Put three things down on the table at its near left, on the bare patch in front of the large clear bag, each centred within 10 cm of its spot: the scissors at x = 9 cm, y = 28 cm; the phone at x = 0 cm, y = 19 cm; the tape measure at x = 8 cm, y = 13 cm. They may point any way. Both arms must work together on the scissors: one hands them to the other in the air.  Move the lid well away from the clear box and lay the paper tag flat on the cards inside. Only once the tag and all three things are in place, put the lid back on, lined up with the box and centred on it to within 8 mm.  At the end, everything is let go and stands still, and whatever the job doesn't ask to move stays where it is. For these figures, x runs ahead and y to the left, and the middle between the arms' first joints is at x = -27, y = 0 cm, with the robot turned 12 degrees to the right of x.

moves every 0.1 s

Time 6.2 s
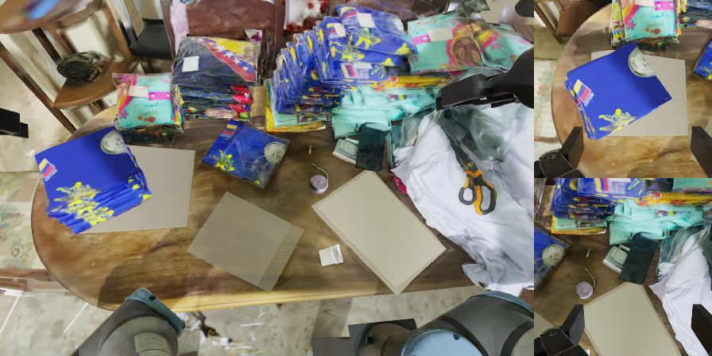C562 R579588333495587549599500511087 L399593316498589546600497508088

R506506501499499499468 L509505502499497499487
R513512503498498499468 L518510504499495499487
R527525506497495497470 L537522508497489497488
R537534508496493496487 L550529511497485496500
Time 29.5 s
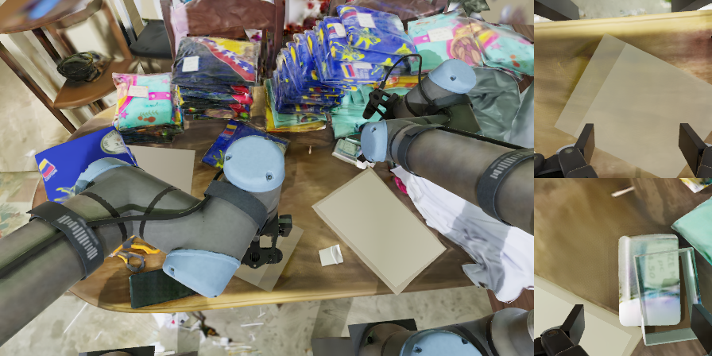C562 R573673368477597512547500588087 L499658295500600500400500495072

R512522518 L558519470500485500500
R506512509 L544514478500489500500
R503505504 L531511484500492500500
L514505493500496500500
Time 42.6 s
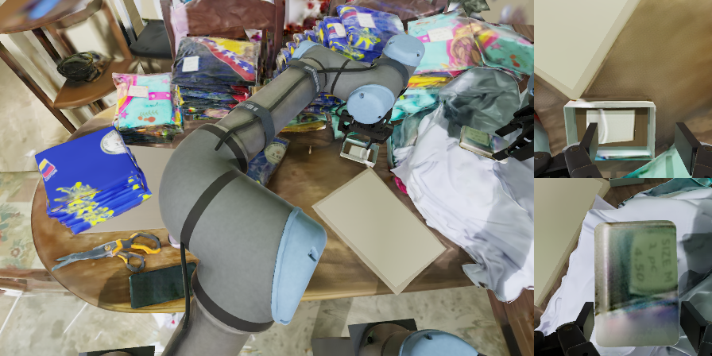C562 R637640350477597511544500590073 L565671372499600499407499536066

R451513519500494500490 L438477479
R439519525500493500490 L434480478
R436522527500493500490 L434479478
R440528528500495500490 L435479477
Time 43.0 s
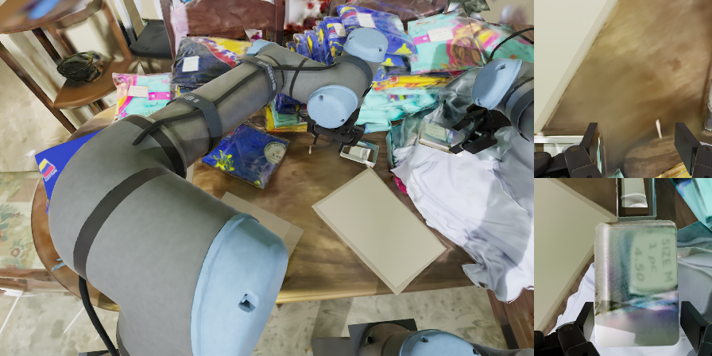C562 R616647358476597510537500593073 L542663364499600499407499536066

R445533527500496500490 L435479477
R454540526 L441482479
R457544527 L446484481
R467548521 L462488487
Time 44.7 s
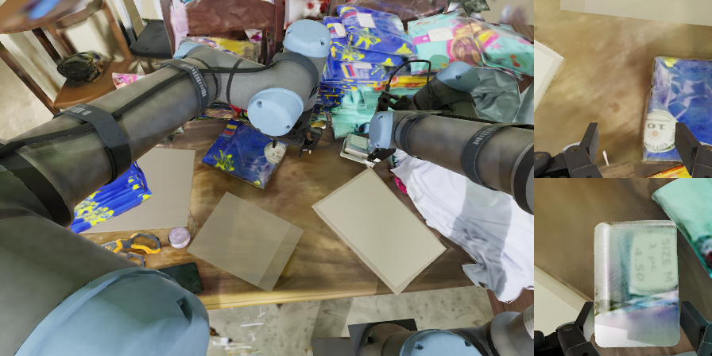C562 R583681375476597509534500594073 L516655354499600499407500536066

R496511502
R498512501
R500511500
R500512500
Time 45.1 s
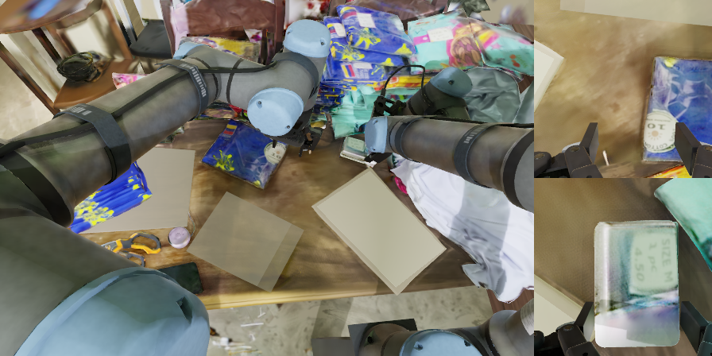C562 R582685375476597509534500594073 L516655354499600499407500536066

R500507500
R500504500
R500501500500501500514
R500500500500501500514
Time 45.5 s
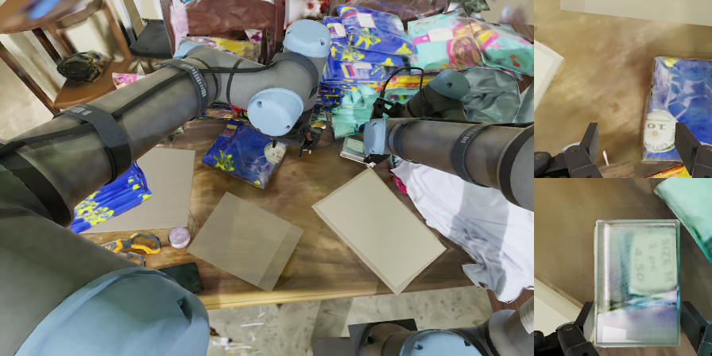C562 R582687375476597509535500594077 L516655354499600499407500536066

R500500500500500500514
R500500500500500500507
hold
hold
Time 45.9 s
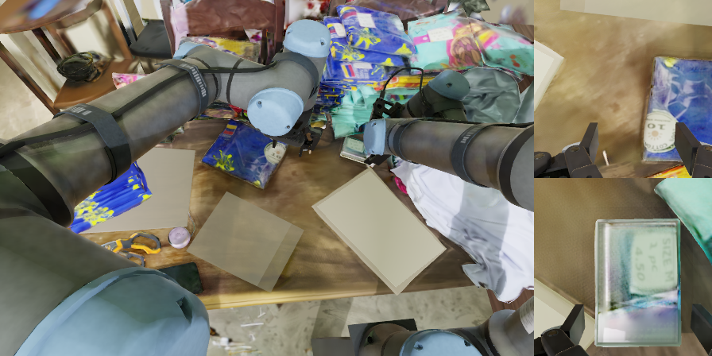C562 R582687375476597509535500594087 L516655354499600499407500536066

hold
R500492500
R500483500
R500471500
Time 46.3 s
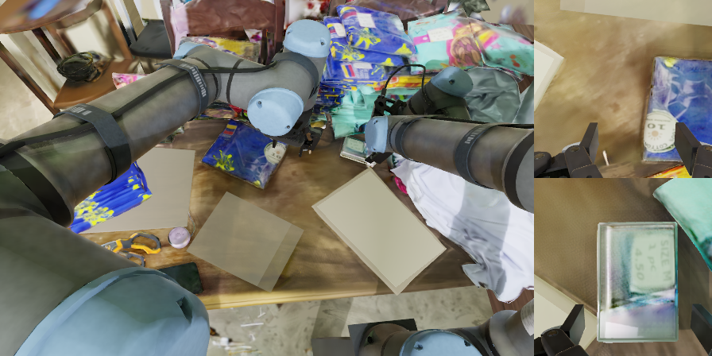C562 R582683375476597509535500594087 L516655354499600499407500536066

R500464500
R500467500
R500474500
R500487500
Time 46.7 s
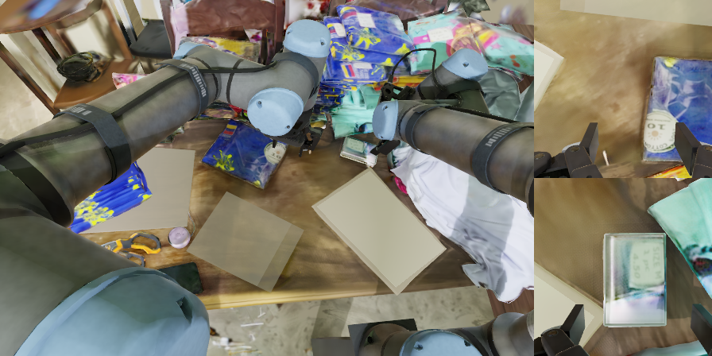C562 R582673375476597509535500594087 L516655354499600499407499536066

R500494501
hold
hold
hold
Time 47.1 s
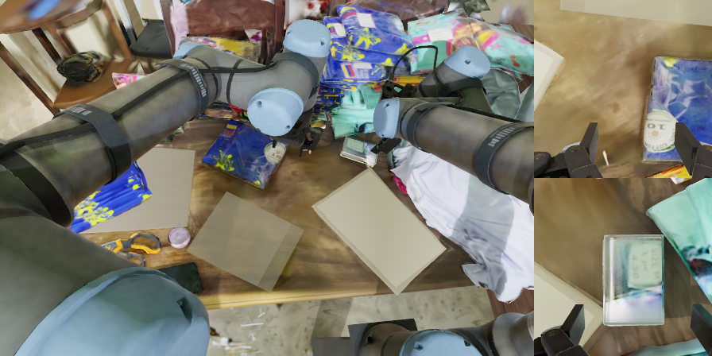C562 R582672375476597509535500594087 L516655354499600499407499536066

hold
hold
hold
hold
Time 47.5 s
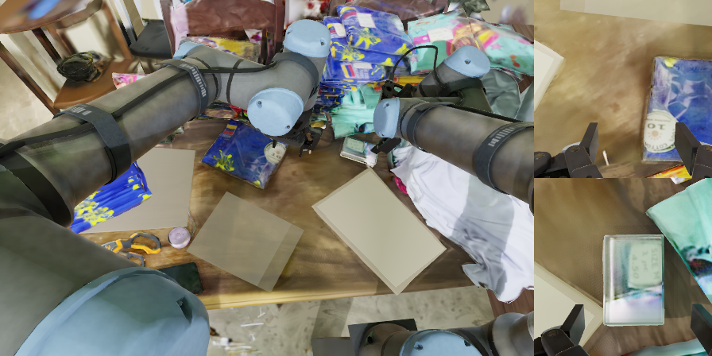C562 R582672375476597509535500594087 L516655354499600499407499536066

hold
hold
hold
hold
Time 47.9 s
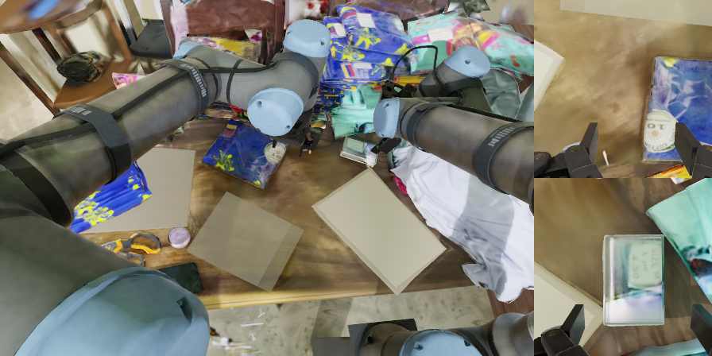C562 R582672375476597509535500594087 L516655354499600499407499536066

done
